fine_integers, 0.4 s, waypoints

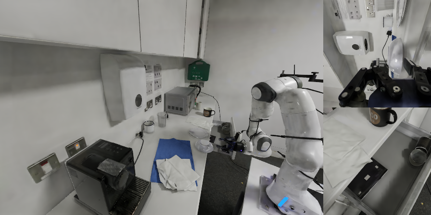R 385 -64 31, 85 51 12, 10 6 -99, 58. Camera 228 782 606, 60 -71 -36, -76 -65 0
38547,-6351,3116,-13129,7447,-8451,5788

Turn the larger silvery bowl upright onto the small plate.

37636,-3905,1483,-12267,7134,-8723,5822
